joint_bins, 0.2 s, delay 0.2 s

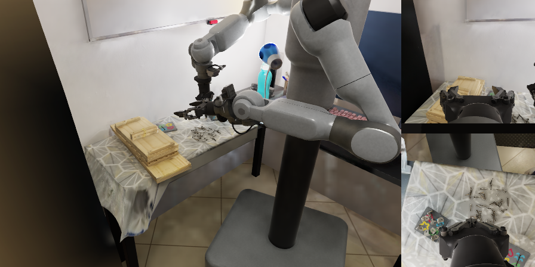R joints 16 65 -78 85 -11 10 -71, 433 -50 60, -6 -3 -100, 25 97 -5, 0. L joints 98 -74 -33 -129 -12 18 2, 410 200 211, 94 -18 -29, -17 -98 3, 89. Camera -87 1044 682, 39 -77 -51, -89 -45 0

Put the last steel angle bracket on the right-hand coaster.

131 111 122 128 140 116 129 0 128 128 128 128 128 128 128 255
